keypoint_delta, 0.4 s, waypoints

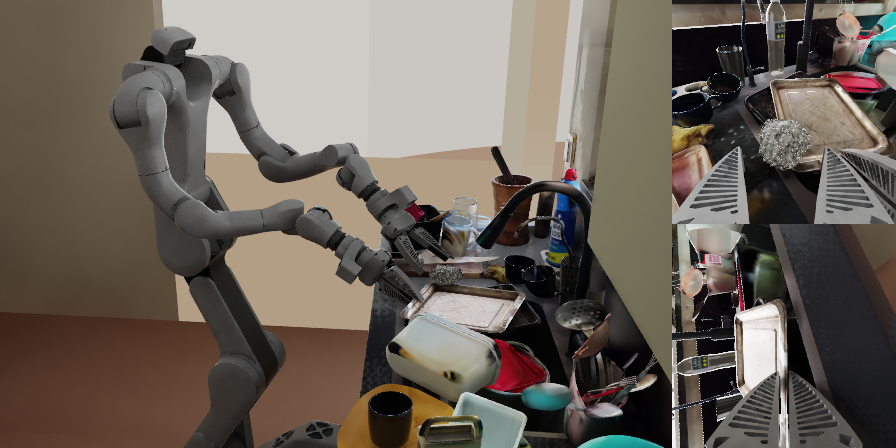R 203 811 1666, 78 47 -41, -38 88 27, 10. L 253 755 1771, 61 59 -52, -65 -1 -76, 104. Base. Camera 837, 0 34 94, 100 0 0

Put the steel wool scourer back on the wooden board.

R500500500498505501502495498 L535525467499501498504501505 B500500500
